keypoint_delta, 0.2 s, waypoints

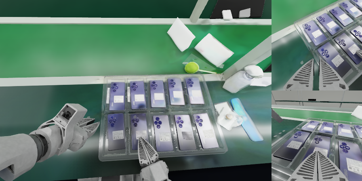R 50 584 19, -30 52 80, 94 0 35, 0. L -148 512 83, 22 91 35, 86 -1 -52, 17. Camera 611, 4 91 42, 100 -5 0

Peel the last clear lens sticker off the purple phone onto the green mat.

R501500500501503499501503499 L518479504502502497495501502
